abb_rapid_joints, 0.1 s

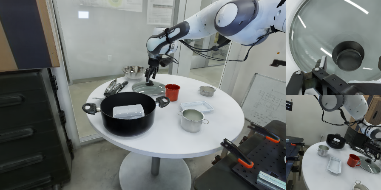R joints -13 73 18 -48 -15 126 -25, 820 -42 64, 12 6 -99, -43 90 1, 82. Camera 39 552 446, 74 -50 -45, -56 -83 2
MoveAbsJ [-12.7,72.6,17.7,-47.9,-15.1,126.2,-24.5], vmax, fine, tool0;
g_MoveTo 81.6;

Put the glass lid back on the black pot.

MoveAbsJ [-12.4,75.0,17.7,-45.5,-15.2,128.0,-25.0], vmax, fine, tool0;
g_MoveTo 82.0;
